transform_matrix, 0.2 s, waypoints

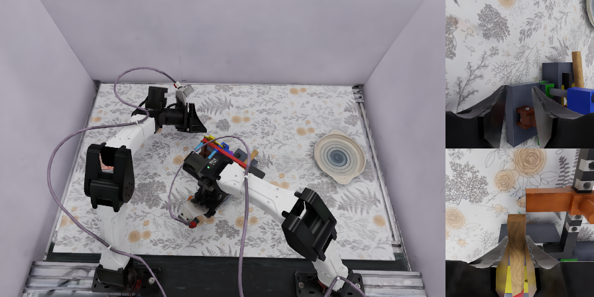R 236 45 69, -20 17 -97, 60 80 2, 18. L 499 104 87, 31 -80 -51, -47 -60 65, 32. Camera -5 10 909, 46 2 -89, 2 -100 0
right matrix: -0.775 0.601 -0.195 0.236 0.577 0.799 0.167 0.045 0.257 0.017 -0.966 0.069; gripper: 0.018
left matrix: 0.826 -0.470 0.309 0.499 -0.040 -0.597 -0.801 0.104 0.562 0.650 -0.512 0.087; gripper: 0.032

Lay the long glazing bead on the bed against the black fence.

right matrix: -0.764 0.613 -0.201 0.241 0.591 0.790 0.161 0.047 0.258 0.004 -0.966 0.060; gripper: 0.000
left matrix: 0.826 -0.470 0.310 0.499 -0.040 -0.598 -0.801 0.104 0.562 0.649 -0.513 0.087; gripper: 0.033
